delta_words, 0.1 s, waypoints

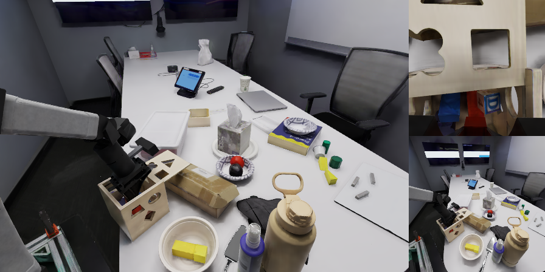R -237 468 409, 31 95 8, 67 -15 -73, 26. Camera 561, -2 52 85, 100 4 0

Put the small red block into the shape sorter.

R left 1 down 7 near 3 tipnear 1 ccw 1 close 7
